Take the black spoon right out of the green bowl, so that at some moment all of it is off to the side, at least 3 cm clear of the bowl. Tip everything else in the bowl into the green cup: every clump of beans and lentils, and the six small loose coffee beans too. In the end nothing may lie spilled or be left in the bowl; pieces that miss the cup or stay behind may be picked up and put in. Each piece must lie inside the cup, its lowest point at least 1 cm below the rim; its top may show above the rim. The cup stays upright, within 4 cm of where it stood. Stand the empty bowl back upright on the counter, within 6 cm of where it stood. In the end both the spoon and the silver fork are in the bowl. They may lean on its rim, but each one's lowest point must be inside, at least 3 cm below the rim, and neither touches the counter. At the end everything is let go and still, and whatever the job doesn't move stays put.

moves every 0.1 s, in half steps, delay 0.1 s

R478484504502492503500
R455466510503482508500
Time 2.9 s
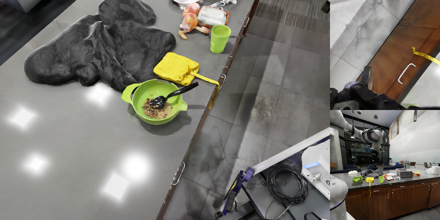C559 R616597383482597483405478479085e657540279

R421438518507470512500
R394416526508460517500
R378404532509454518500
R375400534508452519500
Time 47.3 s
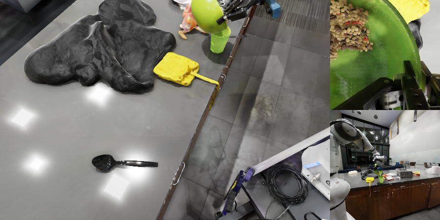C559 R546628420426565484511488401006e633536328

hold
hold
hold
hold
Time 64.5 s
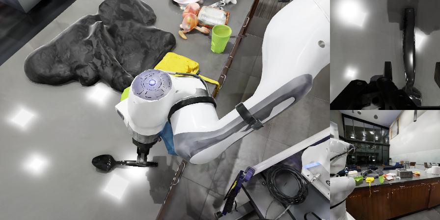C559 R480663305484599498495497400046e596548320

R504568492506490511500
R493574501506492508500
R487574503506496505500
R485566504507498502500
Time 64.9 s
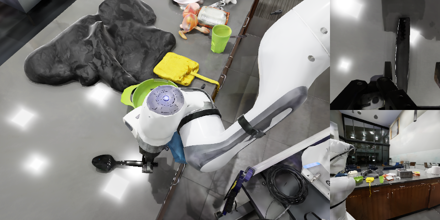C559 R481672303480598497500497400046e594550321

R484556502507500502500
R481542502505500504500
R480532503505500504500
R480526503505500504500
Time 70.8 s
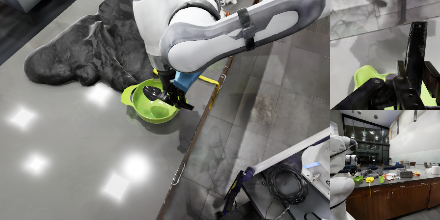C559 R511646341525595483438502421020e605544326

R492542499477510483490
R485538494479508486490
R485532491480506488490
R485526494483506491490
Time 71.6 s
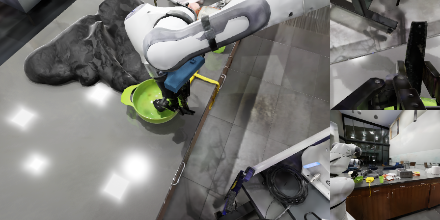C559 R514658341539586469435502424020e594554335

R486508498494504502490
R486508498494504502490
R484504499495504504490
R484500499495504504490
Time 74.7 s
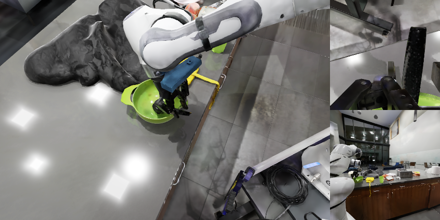C559 R512659341539585465434500425040e592556336

R472398575502494506500
R494416593502490509500
R516442602503486510500
R535468604506482511500
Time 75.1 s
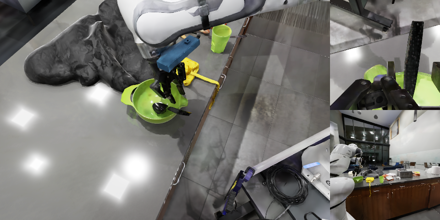C559 R509646349536587466434498425040e593556337

R536486579506484508500
R543492575508482507500
R553498575509482508500
R563500585510480510500
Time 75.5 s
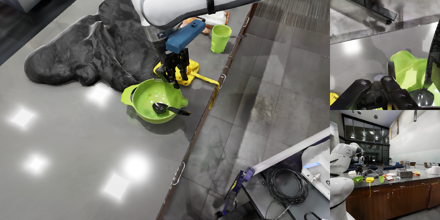C559 R512643360534588468439495421040e596555339

R552502571509484511500
R552504574510482513500
R554504577511482514500
R560506587512480516500
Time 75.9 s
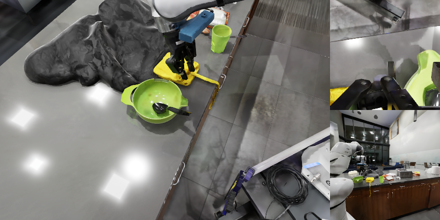C559 R519643370533590470443493418040e600552339

R550506570511482511500
R554504572511482511500
R554504577513480513500
R559506586514478515500
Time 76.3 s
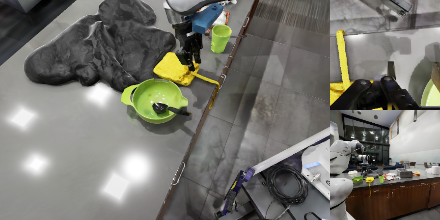C559 R525643379529592473449492415040e605549339

R551504569511482511500
R554504572511482511500
R554504577511482511500
R559504586513480513500
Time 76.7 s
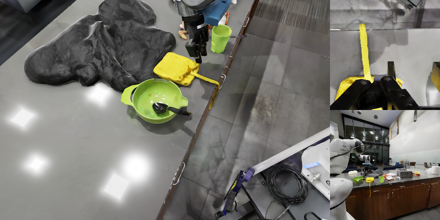C559 R532643389526594477454491412040e609547339

R551504569511482511500
R552504571511482511500
R555504574511480511500
R559504583513478513500
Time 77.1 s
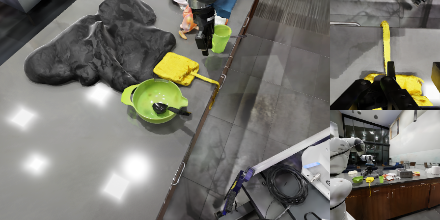C559 R538644399522595479460490409040e612546340

R550502568513482510500
R552502571513482510500
R552502574513480510500
R558502584514478512500
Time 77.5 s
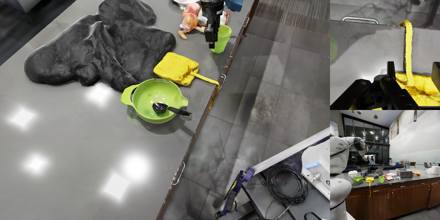C559 R545644409518597483466489407040e615544340

R550502568512480509500
R552502571512480509500
R552502574513480510500
R557502583511478511500
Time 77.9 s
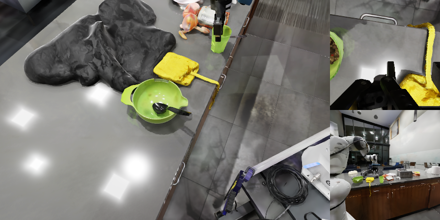C559 R551644418514598486472490404040e618544341

R549502566512482509500
R550502568510482510500
R548504572511480511500
R551504579510478513500
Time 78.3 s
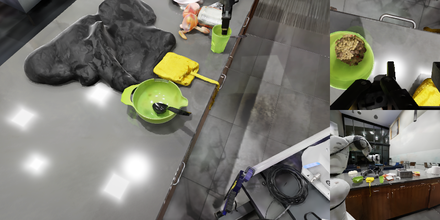C559 R558644428510599489479491403040e620544343

R542504564509484511500
R540508568509484511500
R536514573508482514500
R539516583508480514500
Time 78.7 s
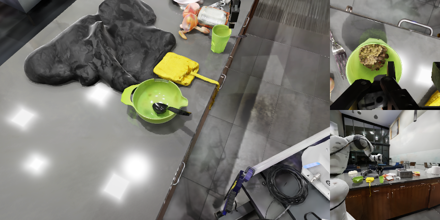C559 R566644438507599492485493401040e622544345

R530516568507484512500
R530522575505484514500
R527526580507482515500
R531528592507482515500
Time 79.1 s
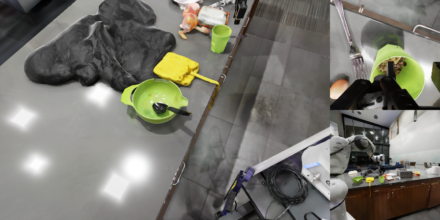C559 R572645446502600494492495400040e624545347

R523524578507484512500
R522528577507486512500
R515528572507486512500
R514526567507486509500
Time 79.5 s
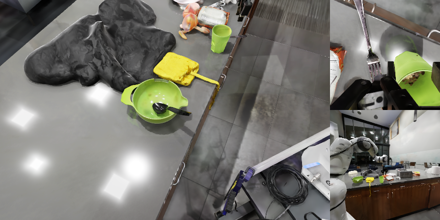C559 R578649455498600495497495400040e625548352

R513524563507488509500
R508522557506488508500
R506518551506490508500
R503516546506490508500
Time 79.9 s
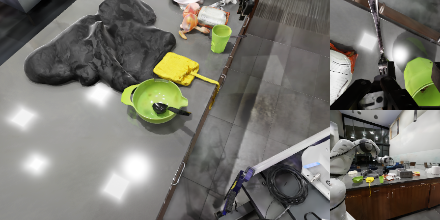C559 R581651461496600496501496400040e626550356

R503514543506492508500
R503514540506492508500
R503514540506492508500
R505514539506492508500
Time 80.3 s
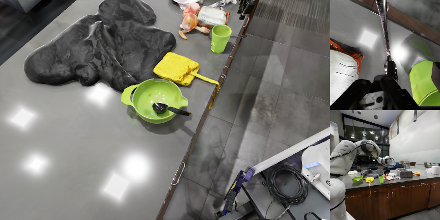C559 R582653464494600496503497400040e626552358

R501512534506494505500
R499508531506494505500
R495506526505494504500
R496504524505494504500
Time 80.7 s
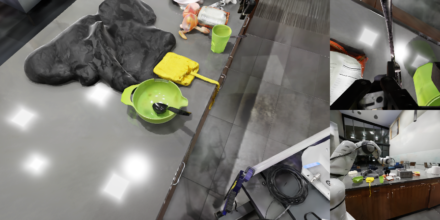C559 R583654465493600497504497400040e626553359

R496504521505494504500
R496506521505494504500
R496506518505496504500
R497506512
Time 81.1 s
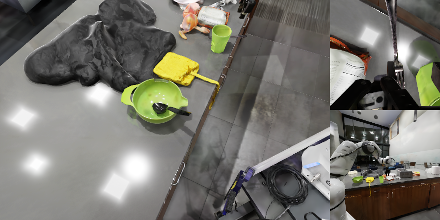C559 R583654467492600498506498400040e626553360

R498502507
hold
hold
hold
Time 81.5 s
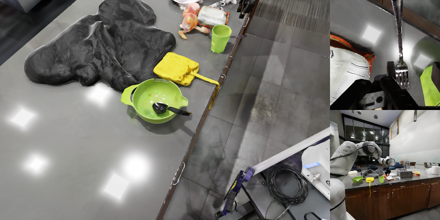C559 R582655469491600499507500400040e627554361

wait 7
R495528496500496500500
R489556499500492500500
R483584498500488500500
R480602498499486498500
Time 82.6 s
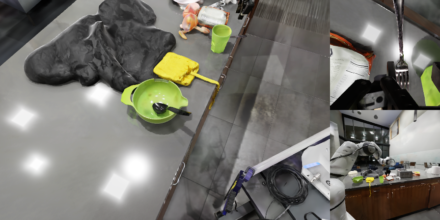C559 R581657469491600499508500400040e626555362

R480608500499486498500
R486578501500488497500
R488570501500490497500
R491558502503492498500
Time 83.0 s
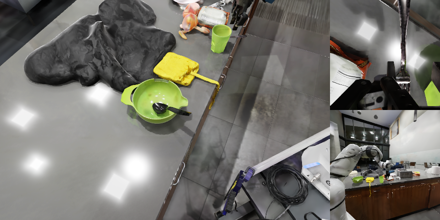C559 R579672468490599497514498401040e625560366

R492554503503494498500
R494552502502494496500
R496546501502494496500
R496538501502494496500
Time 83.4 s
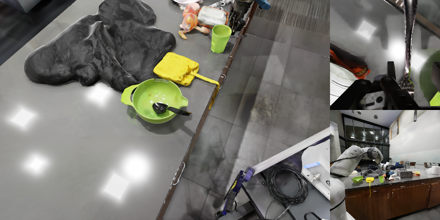C559 R578679468489599497515499401040e624563369

R496532501504496495500
R497528502504496495500
R498526501504496495500
R500526500502496496500
